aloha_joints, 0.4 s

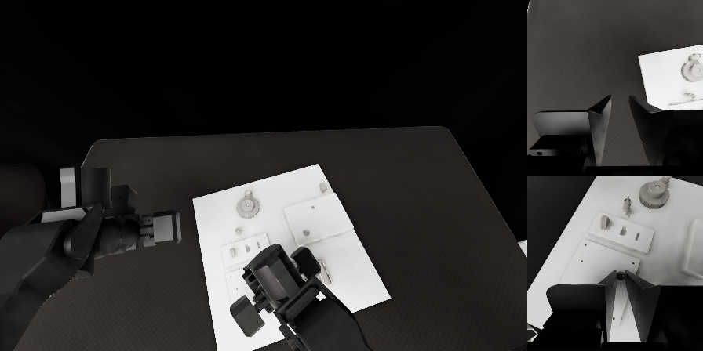R joints 40 116 76 -18 0 0, 372 64 37, 41 34 -85, 64 -77 0, 9. L joints 9 108 88 -45 0 0, 447 322 120, 42 7 -91, 16 -99 0, 26. Camera 273 48 605, 55 5 -84, 3 -100 -3
[0.158, 1.881, 1.532, -0.783, -0.003, -0.003, 0.31, 0.698, 2.020, 1.324, -0.322, 0.003, 0.003, 0.11]

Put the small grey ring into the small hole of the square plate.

[0.158, 1.881, 1.532, -0.783, -0.003, -0.003, 0.32, 0.697, 2.016, 1.328, -0.330, 0.003, 0.003, 0.23]
